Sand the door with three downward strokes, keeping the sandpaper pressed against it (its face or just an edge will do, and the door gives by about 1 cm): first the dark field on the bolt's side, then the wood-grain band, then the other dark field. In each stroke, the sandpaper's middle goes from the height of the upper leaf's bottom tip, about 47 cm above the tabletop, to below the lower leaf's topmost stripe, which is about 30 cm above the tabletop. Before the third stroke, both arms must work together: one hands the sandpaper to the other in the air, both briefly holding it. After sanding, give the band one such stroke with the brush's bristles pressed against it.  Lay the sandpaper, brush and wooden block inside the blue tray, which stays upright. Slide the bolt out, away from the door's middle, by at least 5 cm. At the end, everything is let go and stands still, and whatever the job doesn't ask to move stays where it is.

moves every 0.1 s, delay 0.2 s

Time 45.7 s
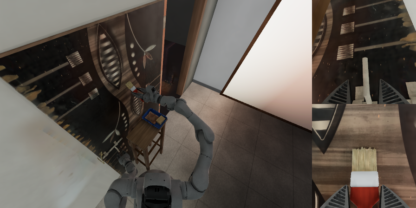C551 R456685431419523554555500583052e580707344 L411830351447561558426499433046e429769220

R502558504496501493490e496524499
R502559503495501493490e493524499
R499559500495501493490
R500558501495501493490
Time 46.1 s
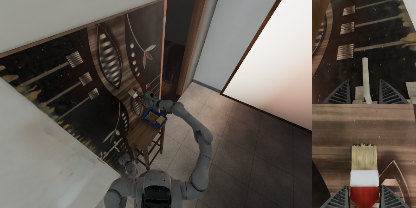C551 R457707432422535553556499583052e580714344 L411830351447561558426499433046e429769220

R501558502496501493490
R502544503497501495490
R501531501497500497490
R500516501e495509499
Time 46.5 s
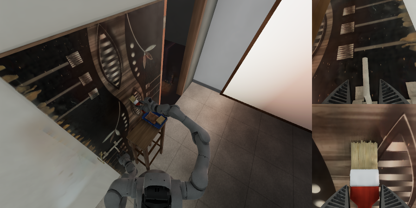C551 R457729432426545551556500583051e578720343 L411830351447561558426499433046e429769220

R500508501e496507499
R499504499
R500503500
R500503500
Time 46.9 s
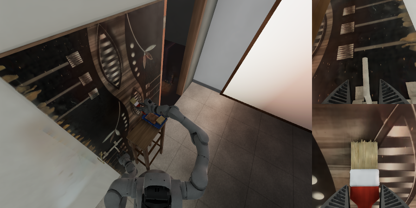C551 R457734432427547550556500583051e577723343 L411830351447561558426499433046e429769220

R500502500
hold
hold
hold
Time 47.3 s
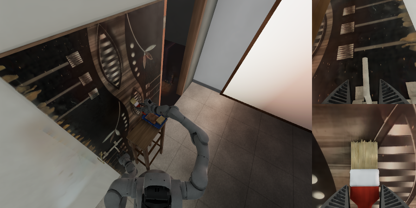C551 R457735432427547549556500583051e578723343 L411830351447561558426499433046e429769220

R513501493
R525501485
R535512488497503495490
R538522492493505490490
R539533498488507482490
R539538503484509477490
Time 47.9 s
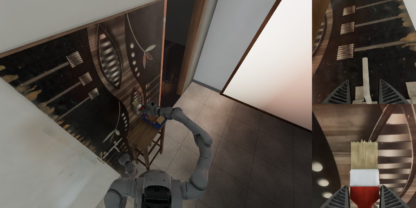C551 R466738426429552548557502582051e582723342 L411830351447561558426499433046e429769220

R537541503482508475490
R536539503483508475490
R528540500486507480490e457457502
R519536501489505485490
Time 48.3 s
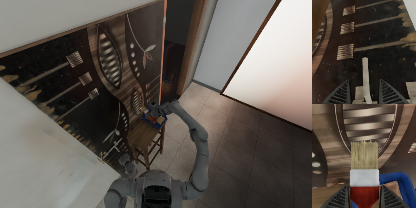C551 R485762425461585535568502573051e569710346 L411830351447561558426499433046e429769220

R508536503495503493490
R498537501
R500536501e509512501
R502527501e508504500
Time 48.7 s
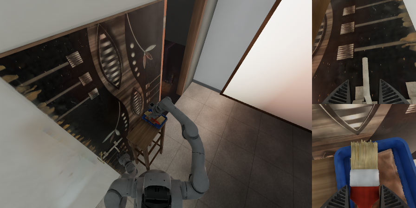C551 R490776425473593527571500570051e558703346 L411830351447561558426499433046e429769220

R502507505
R501499505
R502498504501500499514e501489500
R502498503501500499511e501487500
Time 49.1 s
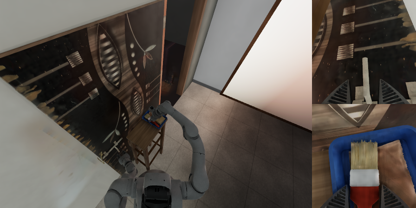C551 R489785424473593526571501570051e561707346 L411830351447561558426499433046e429769220

R500494503501500500508
R499496502
R502499502
R501500500
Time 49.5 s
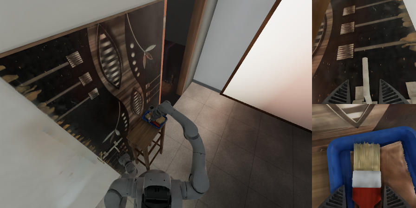C551 R490785425474593527571499570060e562704346 L411830351447561558426499433046e429769220

hold
hold
hold
hold
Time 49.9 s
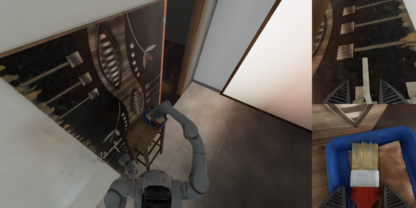C551 R490785425474593527571499570060e562704346 L411830351447561558426499433046e429769221

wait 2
R501486499 L492508507
R503472498 L483517513
R511460493500500500517 L482520517
R518453489500500500517 L484519519
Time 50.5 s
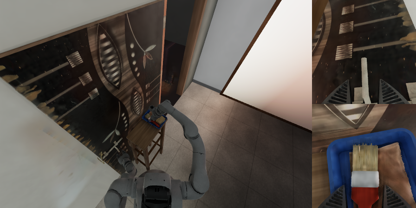C551 R490782425474593527571500570060e563702346 L409832352447561558426499433046e429770222

R530457490501501499535e531466494 L485517519
R534463488501501499528e537466491 L486515517
R531466493503501499531 L492508511501499499494
R526472494503501499520 L498501505501499499494
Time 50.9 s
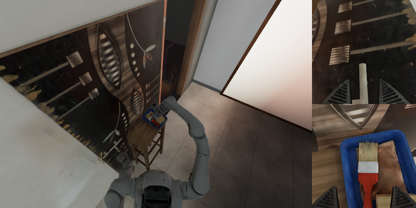C551 R496766418473593524571502570095e570692345 L402840359447562558426499433046e427773227

R518486497501501498510 L500499502501500500488
R510495501e506484494 L500499501501500500490
R504500502e504483494 L500499500500500500488
R498493502 L500499500500500500488
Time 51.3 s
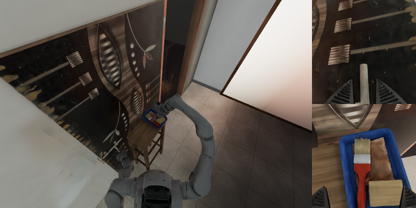C551 R504758415474593526572501570119e578684342 L401841361447562558426499433033e427774229

R498495501 L500500500500500500488
L501500500500500500490
R503502500 L500500500500500500492
R502502500 L500500500500500500492
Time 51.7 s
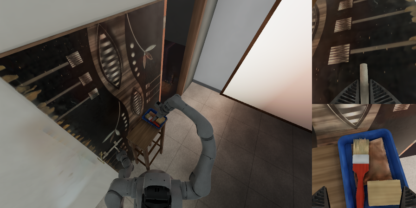C551 R504757415474593527572500570119e578681341 L401841361447561558426500433015e427774229

R502501501 L500500500500500500495
L500500500500500500495
L500500500500500500504
L495500491
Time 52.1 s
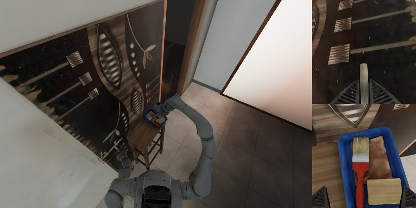C551 R504757415474593526572500570119e578681341 L401841361447561558426500433014e427774229

L489500483
L485500477
L484500475
L485500476
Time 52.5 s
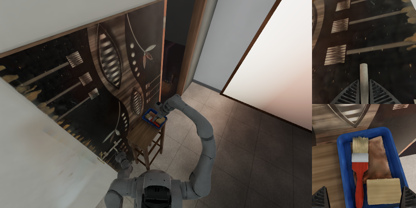C551 R505757415475593527572500570119e578681340 L398841357447562559426500433014e426771225

L486500477
L491500486
L497500494
L499500498
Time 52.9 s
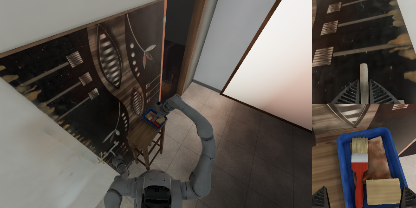C551 R505757416475593527572500570119e578681340 L392841349447561558426500433014e424765218

L499500498
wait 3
L499500500500500500529
L499499500500500500529
L508491492500500500527
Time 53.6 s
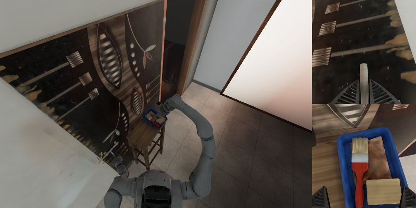C551 R505757415474593527572500570119e578681340 L392841348447561558426500433019e424764217

L517482484500500500512
L522475476500500500519
L524471471500500500515
L521474474500500500516
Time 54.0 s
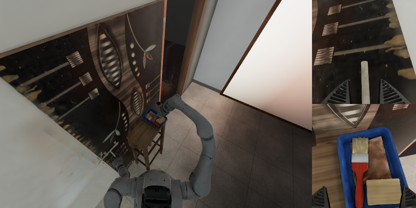C551 R505757415474593527572500570119e578681340 L397836344447562558426500433053e425761213

L517479478500500500510
L508489488500500500505
L501497496
L499498500
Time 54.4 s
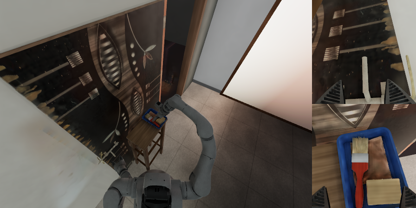C551 R505757415474593527572500570119e578681340 L405827335448562559426500433071e427753205

L499498500
hold
hold
hold
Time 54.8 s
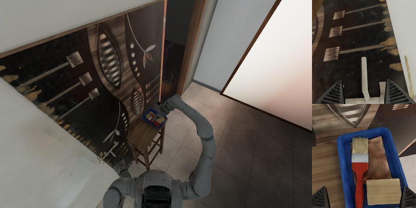C551 R505757415474593527572500570119e578681340 L405827334448562559426500433071e427752205

hold
hold
hold
hold
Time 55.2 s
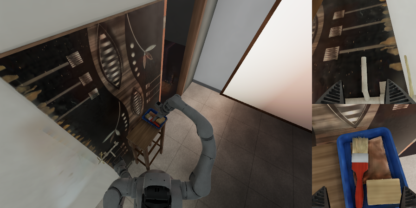C551 R505757415474593527572500570119e578681340 L405826334448562559426500433071e427752204

hold
hold
hold
hold
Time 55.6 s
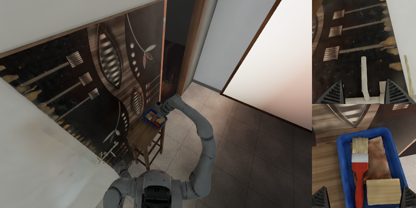C551 R505757415474593527572500570119e578681340 L405826334447562559426500433071e427752204

done
